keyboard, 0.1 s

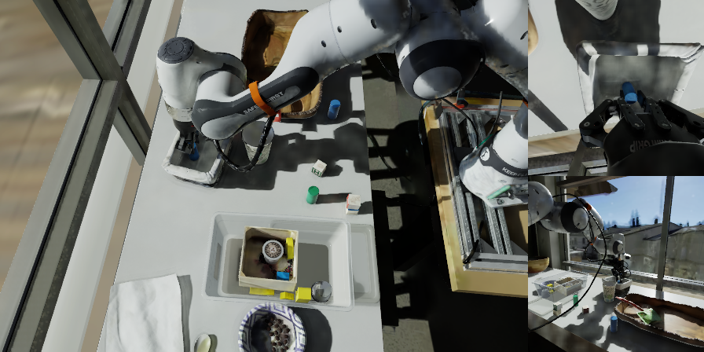R -196 831 523, -9 100 1, -28 -1 -96, 34. Camera 904, 0 89 46, 100 0 0

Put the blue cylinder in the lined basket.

> d12 r15 w5 z25
